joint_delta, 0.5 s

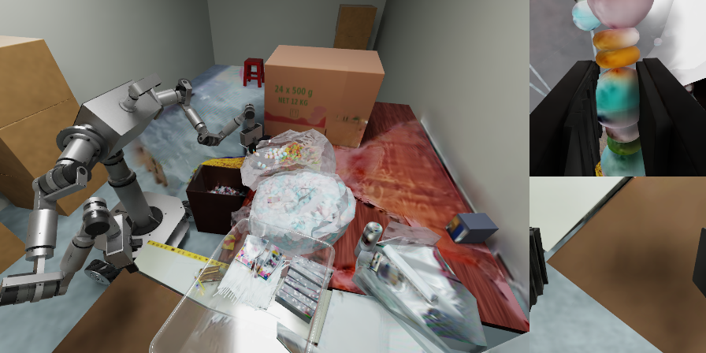R joints 158 -21 -64 -112 87 141 6, 259 -484 207, -5 5 -100, 62 -78 -7, 72. L joints -22 99 -119 -83 50 130 49, 445 388 133, 2 6 -100, -51 -86 -6, 16. Camera 814 -802 968, -18 74 -65, 97 24 1

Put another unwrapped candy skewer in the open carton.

L643586503267607600636484
